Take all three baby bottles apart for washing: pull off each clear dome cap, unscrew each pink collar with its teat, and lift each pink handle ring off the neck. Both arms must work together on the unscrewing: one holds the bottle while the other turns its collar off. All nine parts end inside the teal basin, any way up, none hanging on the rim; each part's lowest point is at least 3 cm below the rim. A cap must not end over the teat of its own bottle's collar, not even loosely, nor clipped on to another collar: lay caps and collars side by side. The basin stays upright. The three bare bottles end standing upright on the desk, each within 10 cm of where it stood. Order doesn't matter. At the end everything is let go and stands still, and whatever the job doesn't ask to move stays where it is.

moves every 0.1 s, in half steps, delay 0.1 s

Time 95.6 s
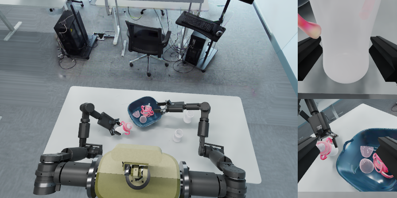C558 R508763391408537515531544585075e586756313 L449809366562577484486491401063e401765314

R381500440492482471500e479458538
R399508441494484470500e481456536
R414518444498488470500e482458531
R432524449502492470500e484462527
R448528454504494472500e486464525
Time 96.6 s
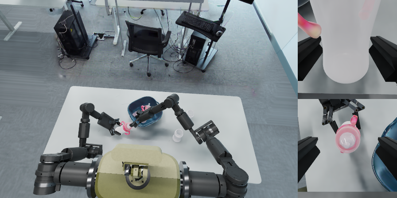C558 R472773367435576500538532587075e578737327 L449809366562577484486491401063e401765314

R498510494504500494500e496490506
Re498496502
hold
hold
hold
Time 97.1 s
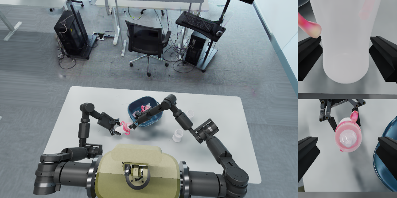C558 R472774366438578502539529587075e578736328 L449809366562577484486491401063e401765314

hold
R496510500
R494520498
R492522497500500502500
R490522497
R488524497
R488522497
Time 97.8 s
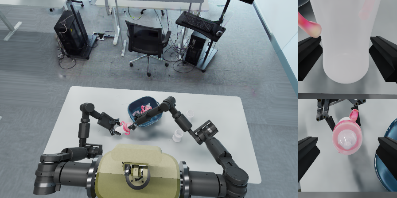C558 R470779366437578502539529587075e577738326 L449809366562577484486491401063e401765314

R486520499
R484520499
R484520499e498500498
R484520499e500498500
R486518501
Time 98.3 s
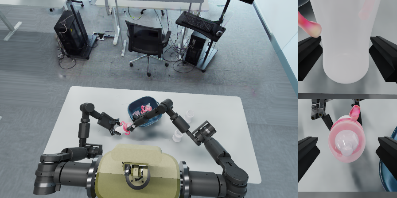C558 R466785366437578503539529587075e575739325 L449809366562577484486491401063e401765314

R484518501
R486514499
R490512499
R496506500500500502460
R500502500500500502460
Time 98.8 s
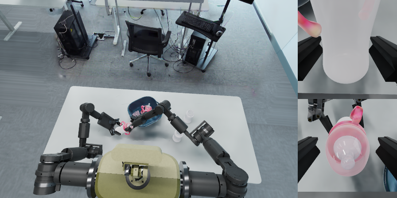C558 R463788366437578502539529587072e573739325 L449809366562577484486491401063e401765314

R500500500500500500460
R500500500500500500460
R500500498500500500460
R500500500500500500460
R508490499
